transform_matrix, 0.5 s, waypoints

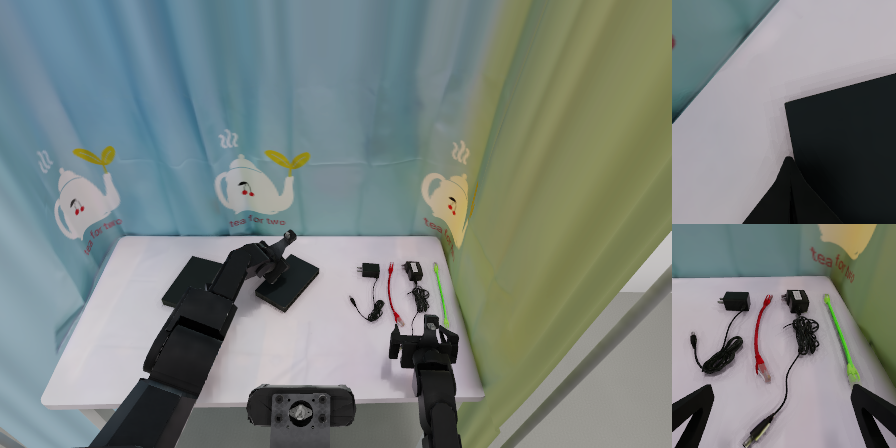R 447 -234 81, 94 -2 -35, -2 -100 0, 99. L 688 116 24, 58 -24 -78, -66 -70 -28, 0. Camera -51 -20 901, 72 -2 -70, 0 -100 3
right matrix: 0.350 -0.021 0.937 0.447 -0.005 -1.000 -0.021 -0.234 0.937 0.003 -0.350 0.081; gripper: 0.099
left matrix: 0.472 -0.660 0.584 0.688 -0.678 -0.695 -0.238 0.116 0.563 -0.284 -0.776 0.024; gripper: 0.000

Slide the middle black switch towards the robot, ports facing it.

left matrix: 0.231 -0.863 0.450 0.650 -0.825 -0.419 -0.379 0.048 0.515 -0.283 -0.809 0.017
